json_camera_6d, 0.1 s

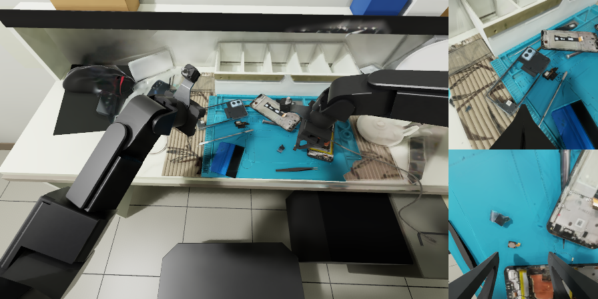R 217 -33 560, -18 45 88, 35 -80 48, 57. L -61 -99 520, 47 -21 86, 79 53 -30, 0. Base. Camera 509, 0 -50 -87
{"right": {"position": [0.217, -0.033, 0.560], "rotation": [-0.920, -0.392, 0.015, 0.351, -0.804, 0.479], "gripper": 0.057}, "left": {"position": [-0.061, -0.099, 0.520], "rotation": [0.391, -0.823, -0.413, 0.792, 0.529, -0.305], "gripper": 0.000}, "base": [0.000, 0.000, 0.000]}

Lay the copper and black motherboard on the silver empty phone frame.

{"right": {"position": [0.227, -0.036, 0.563], "rotation": [-0.930, -0.367, -0.008, 0.316, -0.811, 0.491], "gripper": 0.059}, "left": {"position": [-0.062, -0.099, 0.520], "rotation": [0.392, -0.823, -0.412, 0.792, 0.529, -0.304], "gripper": 0.000}, "base": [0.000, 0.000, 0.000]}
